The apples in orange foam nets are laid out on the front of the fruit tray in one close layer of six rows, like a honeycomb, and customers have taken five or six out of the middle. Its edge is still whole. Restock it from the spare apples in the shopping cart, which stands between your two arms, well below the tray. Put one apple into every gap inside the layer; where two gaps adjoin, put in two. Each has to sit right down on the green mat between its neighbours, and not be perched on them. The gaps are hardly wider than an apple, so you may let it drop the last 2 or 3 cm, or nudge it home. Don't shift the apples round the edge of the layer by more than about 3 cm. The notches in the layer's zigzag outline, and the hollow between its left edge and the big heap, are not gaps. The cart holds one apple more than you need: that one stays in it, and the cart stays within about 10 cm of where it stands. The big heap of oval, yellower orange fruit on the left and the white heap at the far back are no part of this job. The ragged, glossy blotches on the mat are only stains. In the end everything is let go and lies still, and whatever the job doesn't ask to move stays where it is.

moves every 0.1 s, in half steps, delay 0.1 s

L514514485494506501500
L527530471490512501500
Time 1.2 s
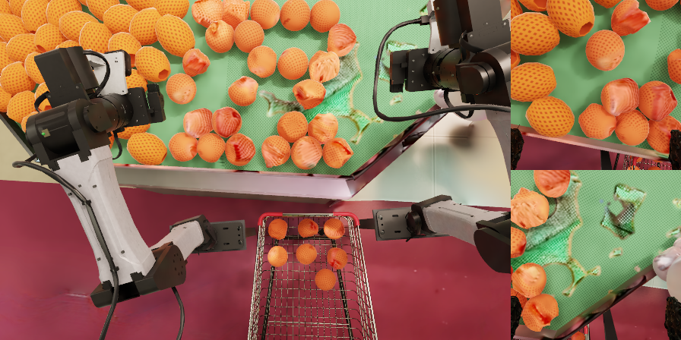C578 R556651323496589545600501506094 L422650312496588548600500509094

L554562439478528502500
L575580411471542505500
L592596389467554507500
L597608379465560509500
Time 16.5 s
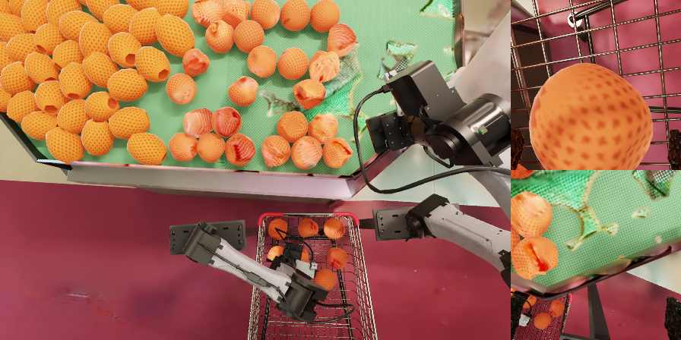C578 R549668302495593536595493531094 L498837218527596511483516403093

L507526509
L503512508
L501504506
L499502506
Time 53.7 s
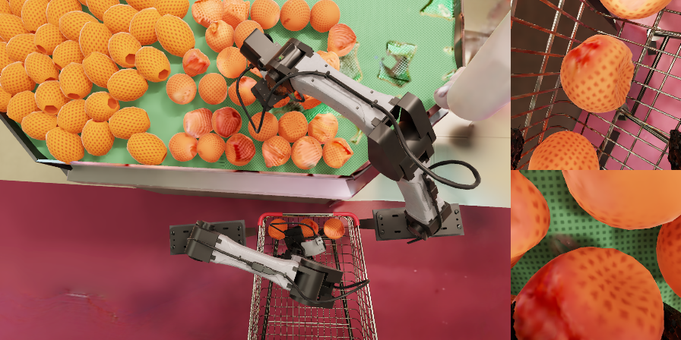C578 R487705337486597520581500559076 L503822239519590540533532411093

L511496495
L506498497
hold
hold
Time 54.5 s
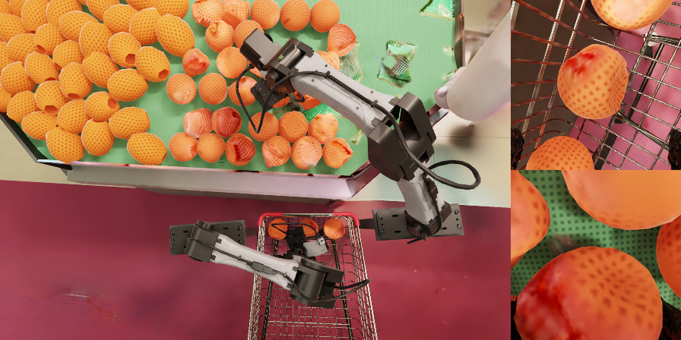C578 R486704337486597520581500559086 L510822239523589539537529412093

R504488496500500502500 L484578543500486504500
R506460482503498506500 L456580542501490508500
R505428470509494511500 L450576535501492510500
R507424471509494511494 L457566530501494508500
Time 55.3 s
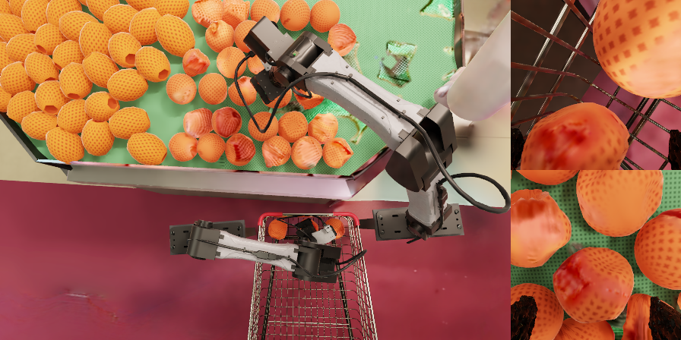C578 R486689337477593528581502559069 L517837247525588540550524417093

R506552482489496489488 L447532511501500512500
R505566486487498487488 L449526509501502512500
R505578488485498484488 L451526507501502512500
R505582488483498484490 L451526507501502512500
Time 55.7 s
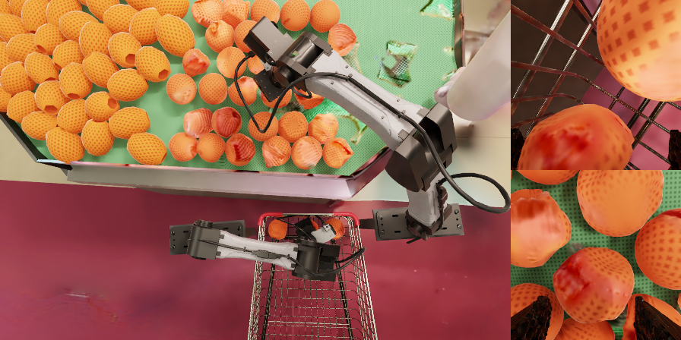C578 R486690337477593528581502559054 L516837247524588540551524417093

R505578490485498484494 L451526505501502512500
R505560488487498489500 L455522506501502510500
R505546488491498491500 L470514503501502508500
R505542488491498491500 L486504501
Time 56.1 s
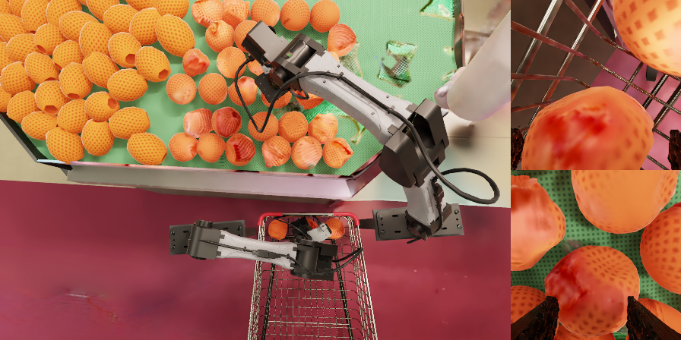C578 R486695337480595525581501559047 L511840248521589540550525417093

R505542488491498491500 L494500501
R505542488491498491500 L494500501
R505542488491498491500 L496500502
R505538488491498493500 L496500502
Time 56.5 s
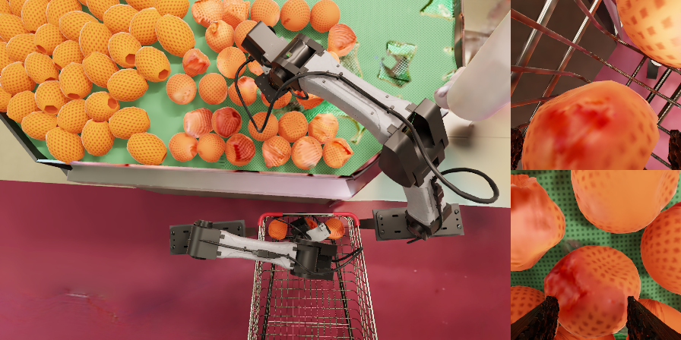C578 R486697337481595524581501559047 L511840248521589540550525417093

R505530488493498493500 L496500502
R505518488494498495500 L496500502
R505516490494498497500 L496500502
R505516490494498497500 L496500502
R505516490494498495500 L496500502
R507516491496498496500 L496500502
R507514491
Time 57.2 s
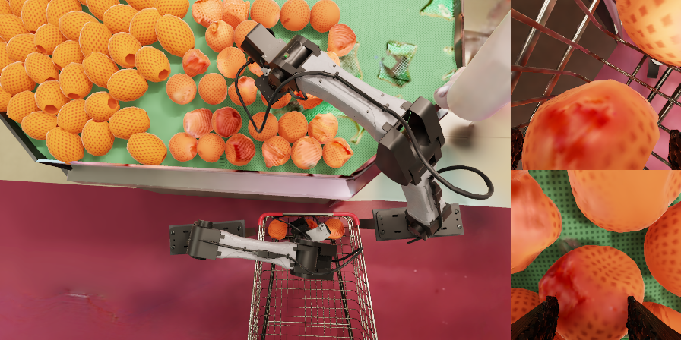C578 R486698337482595524581500559047 L510841248520589540549526417093

R505516490494498497500
R505514490494498497500
R505500490498498500504 L498500502500500500494
R505486490500498502500 L498502502500500500494
R505460490503498506500 L500500500500500500488
R505434490509498511500 L506498499498500498488
R512424483511496511540 L508496497498500496488
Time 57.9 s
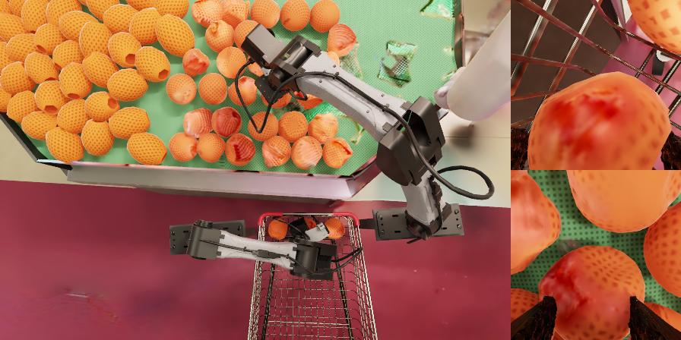C578 R487698337482595524581500559049 L509841248519589541549528417079

R517414476513492513540 L510494497498500496488
R521408468513488513526 L513482493498502498488
R522412462515484514506 L511470491498502498488
R527424454515480512500 L512436483500504502488
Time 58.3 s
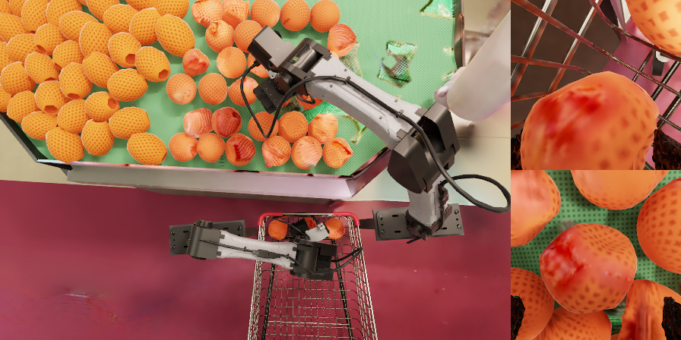C578 R491693333481595525580500561093 L507841249518589541548529417074

R529434449515476512500 L526404477500506500504
R531438447515474514500 L551354455499502494500
R531440447517470516500 L575320435498494484500
R536442441517468516500 L569300433494482479500
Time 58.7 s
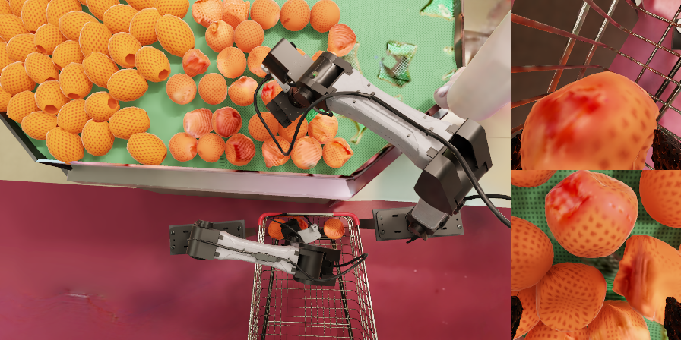C578 R498692324481595523574498567093 L499828247509590543542535416074

R537446435517466516500 L548298441492472479500
R539452432516464518500 L517304468489462485500
R541456428516462518500 L491308487489458491500
R544462424518460518500 L477312506485458492500
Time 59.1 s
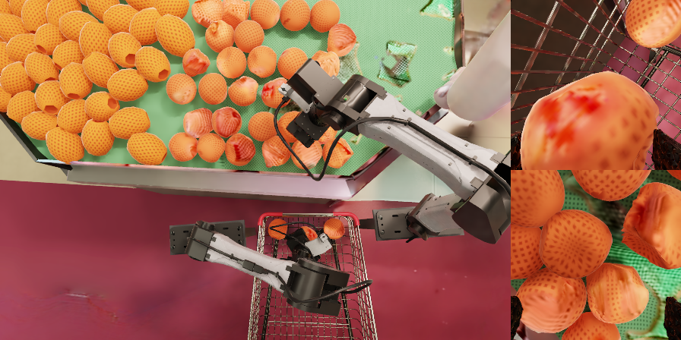C578 R510691311476595522563498578093 L505794240512590542554530421074

R544464422518458520500 L476312516481460492500
R544470418518456520500 L479314526475462487500
R544474418518456522500 L480314534474462483500
R541480416518454522500 L478318536474468479500
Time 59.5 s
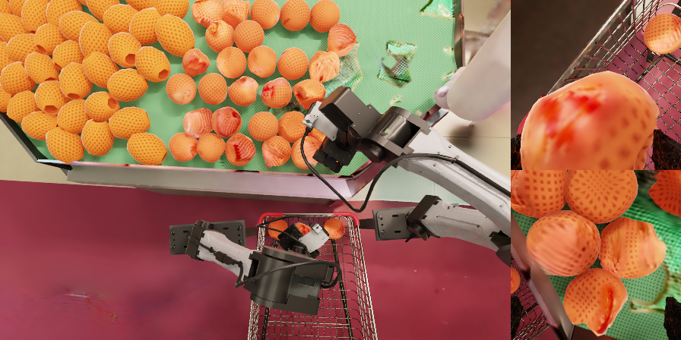C578 R519691298470593521550497587093 L501767243509593537566522428074

R541486412518454522500 L474320536472472477500
R537492409516452520500 L472324539473478471500
R538500405512450517500 L466326543475484471500
R534510403507446511500 L463330545479490472500
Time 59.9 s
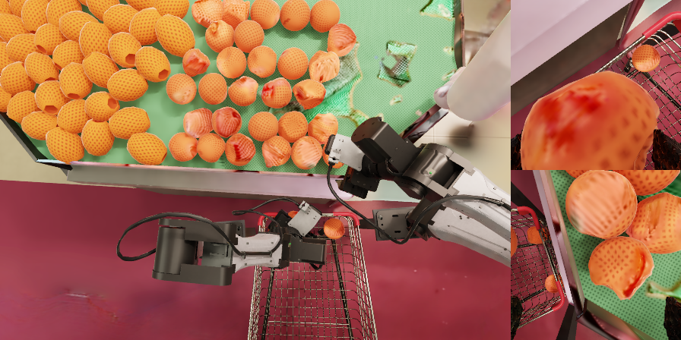C578 R528693283458588520529493595093 L498734253521594528581499441074

R534522399503444506500 L463332545481496472500
R524534398500438500500 L471334551485498472500
R520544400496436496500 L488326561489502469500
R506556404493430487500 L510330583495504467500
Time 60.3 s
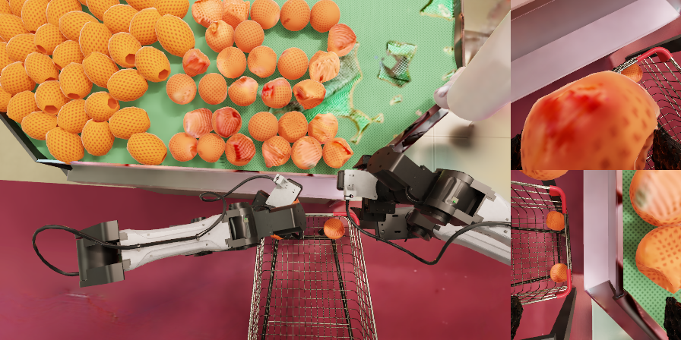C578 R533699268454588508500491600093 L490710265529592525586487450074

R495564411490428481500 L522342603501504470500
R478578419491428471500 L536366624507508473500
R459586432491430469500 L550382638511512473500
R437596443497430470500 L565394653517514474500
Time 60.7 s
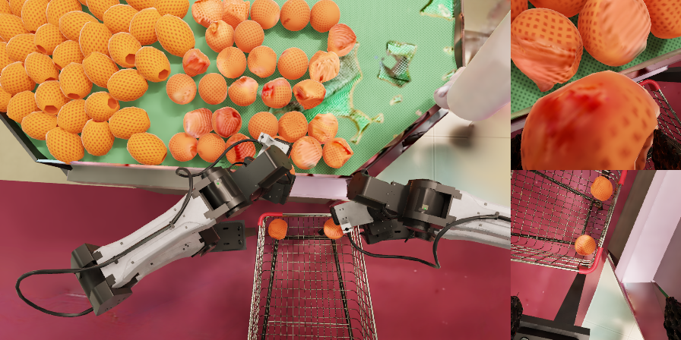C578 R534715254479597487462505593093 L488693286530592527589483459074

R424604452499432474500 L576396662523514470500
R416614457502430480500 L585396673529512469500
R401618464503430488500 L590394684533510469500
R398632472506428497500 L593396694539508468500
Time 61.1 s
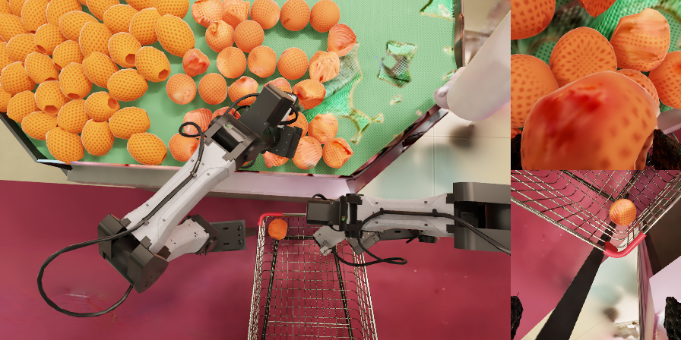C578 R533735247513597482440522577093 L493689306529592527590484459074

R412648477509426495500 L594396700543508468500
R430658481508426497500 L588406704545506468500
R439662484508426497500 L586414706545504470500
R449664489508430499500 L577434709545502472500
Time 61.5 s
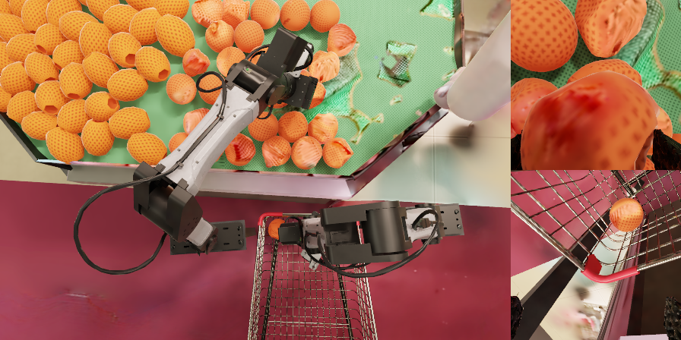C578 R526766242532594496418531548093 L503687338530588536590486459074

R456666494506432499500 L569448708547502475500
R466664499506440499500 L555472696544500478500
R476662504504444498500 L546486686542500480500
R485648513502456498500 L531504632530500485500
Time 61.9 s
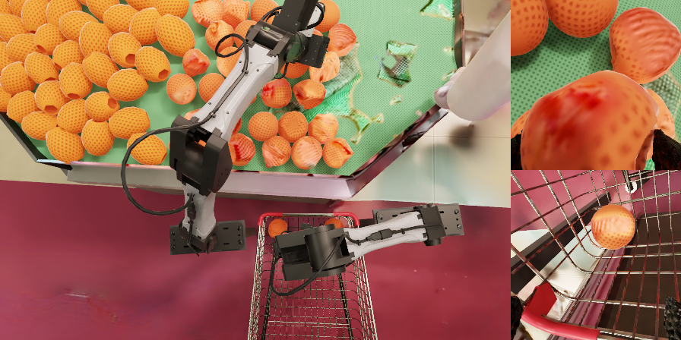C578 R524795241536593509409534522093 L510694364532584544590487459074

R492636517500466498500 L522516583519502488500
R500606518500480496500 L514512540511504491500
R506582517500488496500 L510512521507504493500
R505550513500494496500 L507514515505502492500
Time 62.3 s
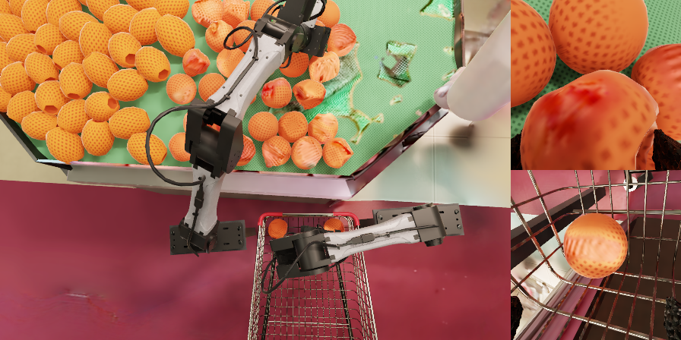C578 R526815243537592514407535512093 L511701371531583545591488459074

R503530510 L505520511503502494500
R495512506 L505516509501502494500
R491502505 L503510508501502494500
R489498505 L503504508501502494500
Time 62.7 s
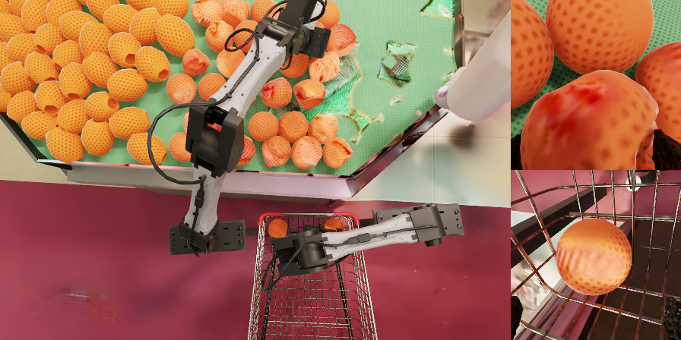C578 R528821243537592514407536510093 L511704371531584545591488459074

R491496505 L503498508503502494500
R491496505 L503496508503502494500
R493494505 L503496508503502494500
R497494506 L503498508503502494500
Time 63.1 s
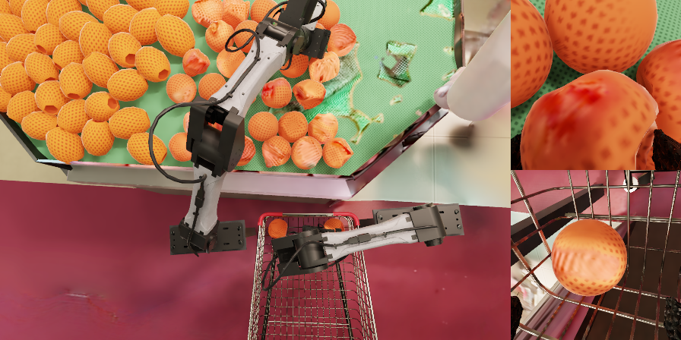C578 R527821243536592514407535509093 L511704371531584545591488459074

R505494507501500494500 L503496508503502494500
R510492505501500494500 L503496508503502494500
R510494503501500494500 L503496506
R508494501 L505494507
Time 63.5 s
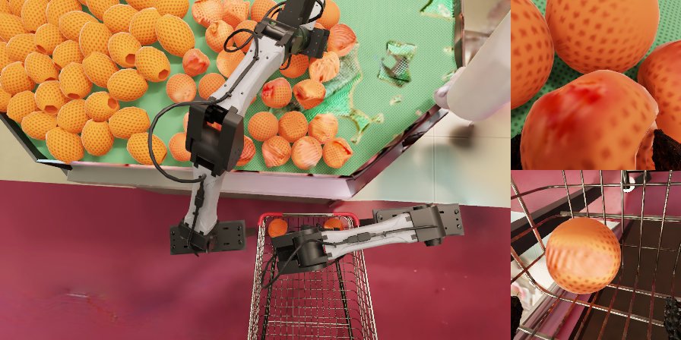C578 R526821244536592514407535509093 L511705372533583545590486459074

R506496501 L503494506
L506494505
L506492505
L506494505
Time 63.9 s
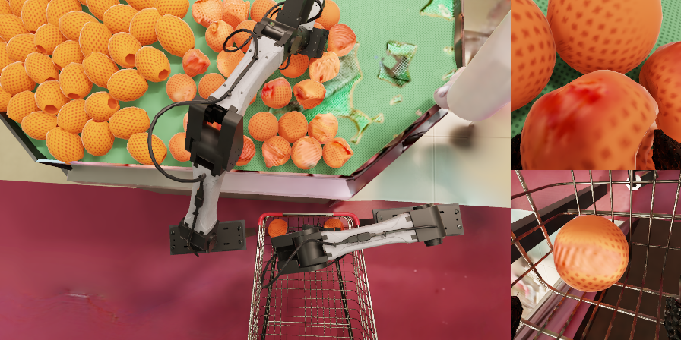C578 R527821244538591515408537509093 L510705372533583545590486459074

R496500498 L506494505
R496500498 L506494505
L504492502
L504492502
L504492502
L504492502
L504492502
L504494502
L504494502
L504494502
R510520501500500498500 L504492502502500500514
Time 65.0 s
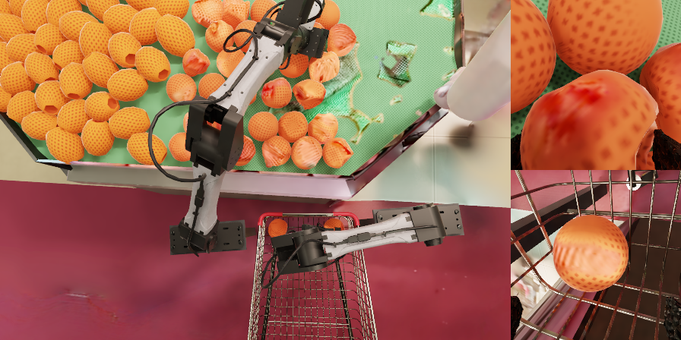C578 R527821244538591514407537509093 L510705372533583545590486459074

R520542504500500496500 L504492502502500500508
R531560507503500494500 L502486500504500498500
R551564513503500490500 L500482498
R555556516503500488500 L490458495504498498500
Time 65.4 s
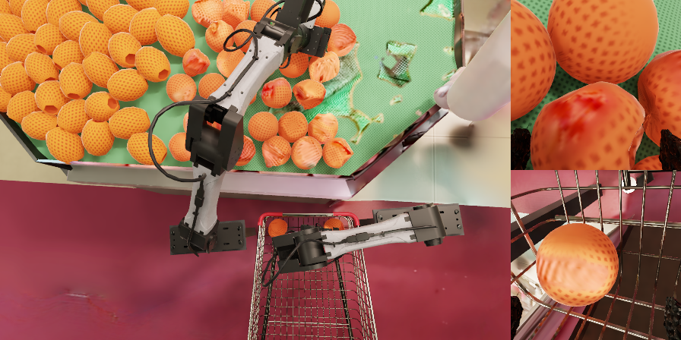C578 R527827244537592514407536509093 L511704373534582547590486458082

R545550513503502492500 L483434492506496497500
R535546512501502494500 L485428490508498497494
R533544511 L485424490509498495494
R531536511 L485436490506498497488
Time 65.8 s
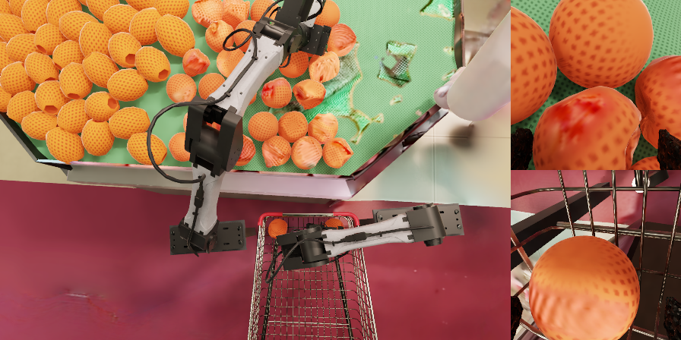C578 R532836246540591515408539510093 L511700374535580549590486458077

R529528509 L485456490504498498488
R523516508 L485482490500498500488
R516510506 L485496490496498502488
R514506505 L485510488494498503488
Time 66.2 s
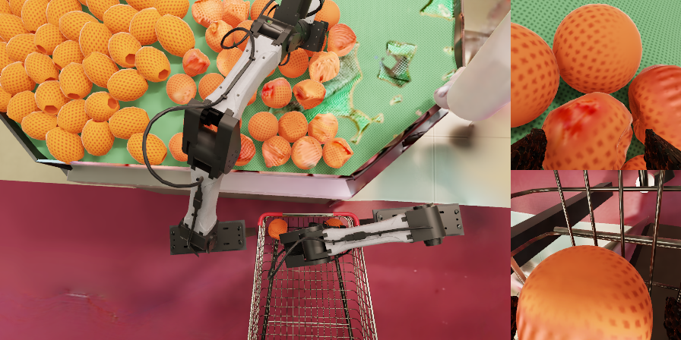C578 R534839246541590515409540510093 L511698374536579550590486458059

R514506505 L485526488491498505488
R516506506 L485530488489498505491
R516506506 L483534488489498505495
R514504505 L485534488489498505500
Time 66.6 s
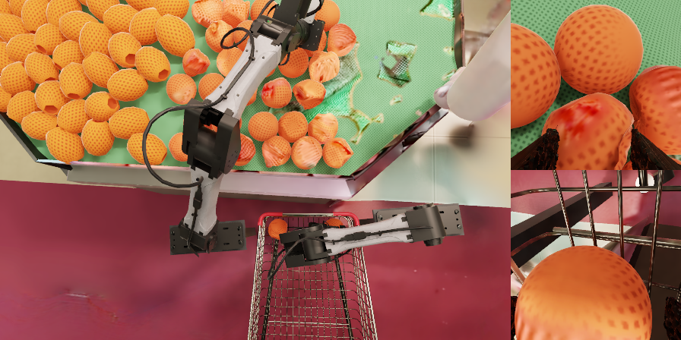C578 R535839246541590515409540510093 L511698374536579550590486458046

R508502503 L487534487489498505500
L485534488489498505500
L485534486489498505500
L487534489489498505500
L485534488489498505500
L487534487489498505500
L487532487489498505500
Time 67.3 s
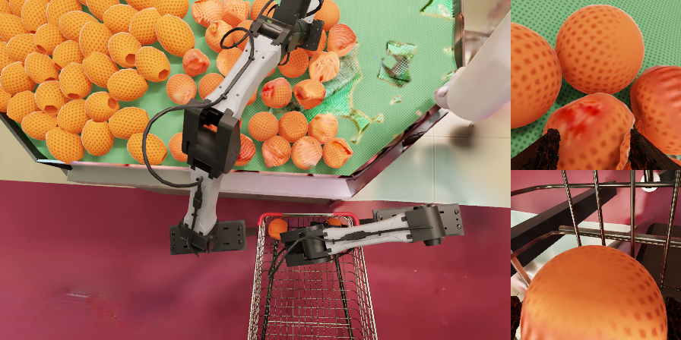C578 R536840247542590515409541510093 L511698374535579550590486458046

L489530487489498505500
L491528485489498505500
L493526485489498505500
L493526485489498505500
L493524485491500505500
L495522487491500505500
L495522487492500503500
R498502500500502500494 L492498483496500504504
R498502500500502500494 L488474481498500502500
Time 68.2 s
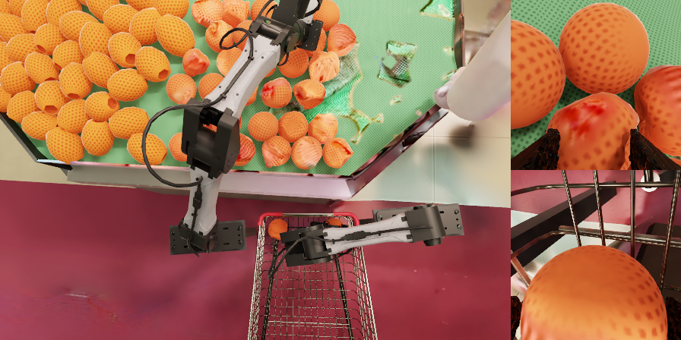C578 R536840247542590515409541510092 L510699374535579550590486458047

R500500500500502500488 L460436454502500502500
R502500500502502500488 L435398425504502502500
R502498502502502498488 L402374392502502504540
R500498500502502500488 L388340392510504503540
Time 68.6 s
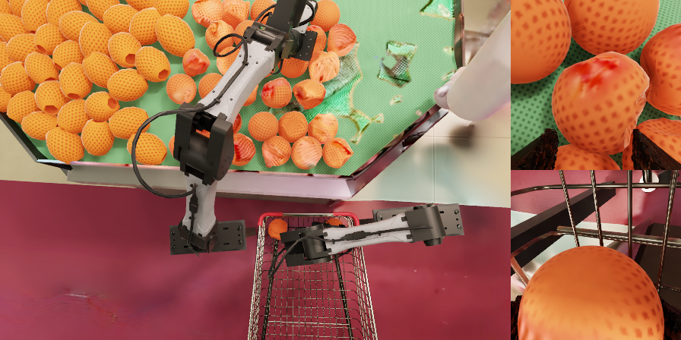C578 R536840247542590515409540510077 L501700362531586542591487460067

R500478496502500498488 L380332391516506500526
R497458492502500498488 L375346387516506502506
R482412480504506500494 L376378379514506503500
R467368471506512503494 L382398376512508503500
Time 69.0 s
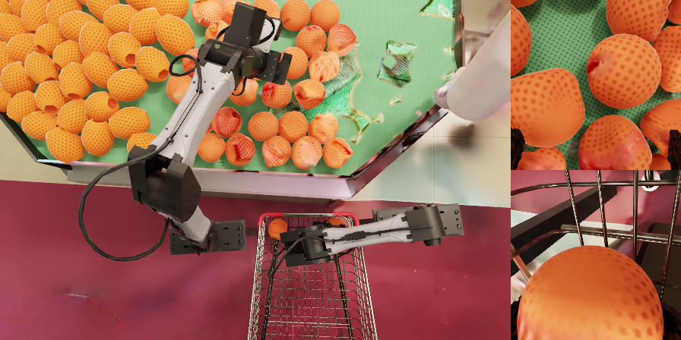C578 R537838247543589515410542511076 L482687345526588539592490462093

R438334458507522511494 L386414370514508503500
R417320447508530517504 L386418370516506504500
R421314448508542519500 L390424372518504506500
R440312454509550513500 L394428375519504508500
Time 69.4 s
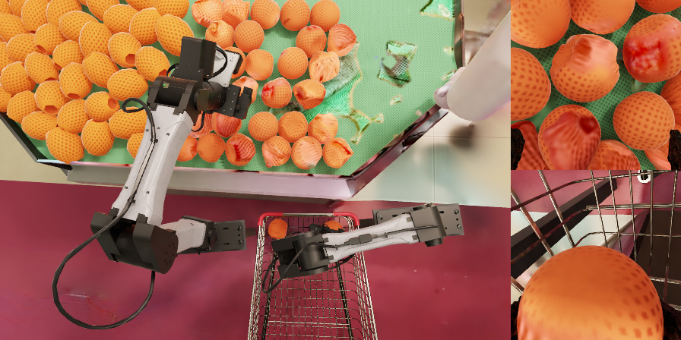C578 R527810242537592514408534522076 L457682320520592535594493465093

R463308464507556507500 L414438397519504508500
R479306474508560501500 L434446415519506506500
R483304484504566500500 L465452448520510504500
R481302492502568502500 L485456472520510502500
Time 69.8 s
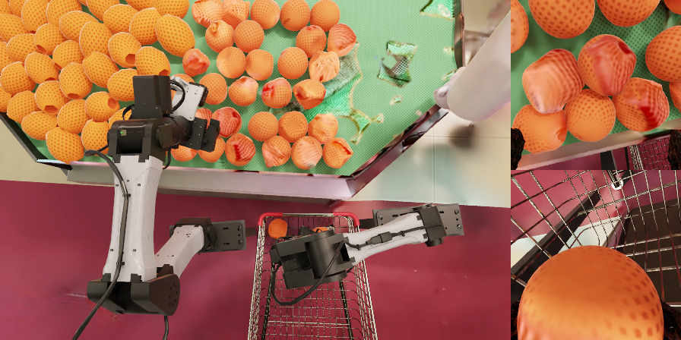C578 R519786238532594509413525542076 L444679306514593535595497469093

R481300508500574504500 L501456492522512500500
R480300516497574506500 L506454503524510498500
R485302527495576508500 L507452509526508499500
R493306531493578509500 L509450511526506499500
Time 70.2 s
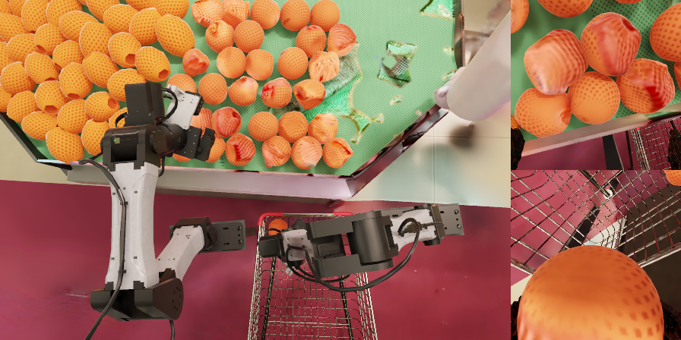C578 R510756240524597499429518568076 L442680302514594532594497467093

R498312542491580511500 L509450513528506499500
R497316548491582513500 L509450513528506499500
R490320559492584517500 L507452513526506499500
R475320566494586523500 L504462517520504498500
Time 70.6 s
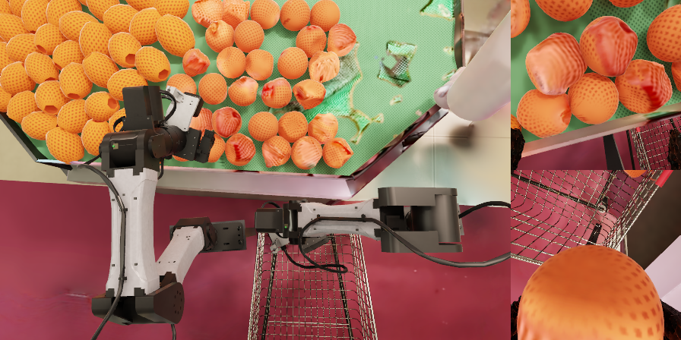C578 R507726251510599489464514592076 L442677301515592537594498465093

R462324581497588532500 L502474518514502499500
R461330593498590536500 L500480518510500499500
R461344609500592536500 L499486514508500501500
R462354621502592538500 L499492508
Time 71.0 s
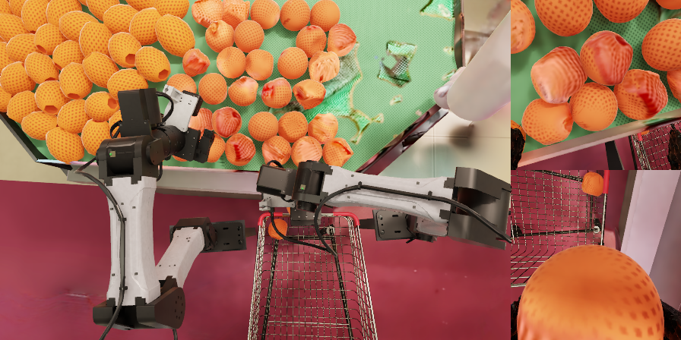C578 R501703268491599491507510599076 L443674303516590541593500464093

R458368638506590543500 L500498504
R457376650510586545500
R455384662513582548500
R451390672517578548500
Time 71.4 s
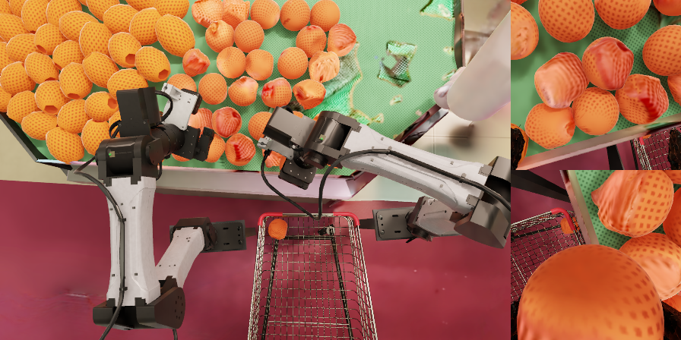C578 R498688292475597502549511587076 L443674304516589542593500464093

R448408682520574544500
R443424691524570545500
R439430703530568545500
R438426713535568548500
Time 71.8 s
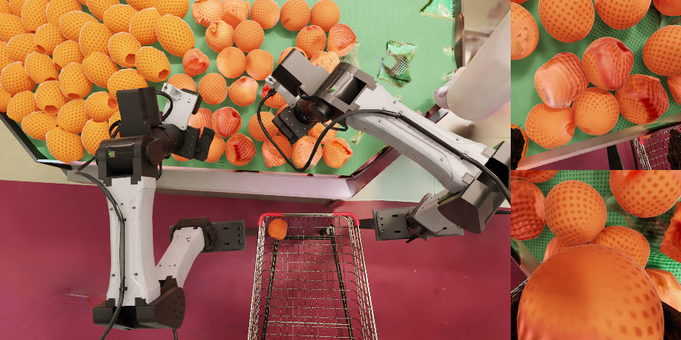C578 R497683313469594513573514567076 L443674304516589542593500464093

R435426723544568547500
R437428729550568545500
R441442729552568539500
R447454730553568535500
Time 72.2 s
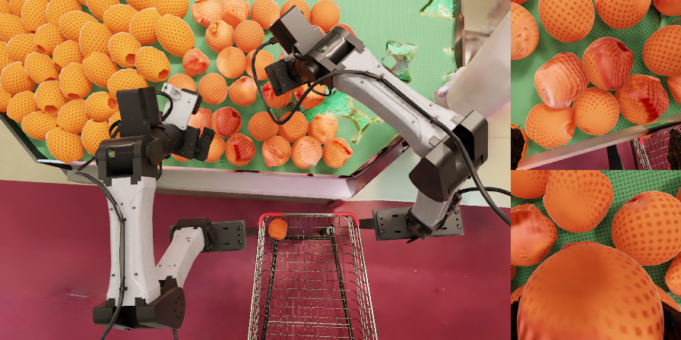C578 R493685345470589535591515539076 L443674304516589542593500464093

R455484707548562527500
R464508681540554520500
R477526628529540513500
R488540583519528506500
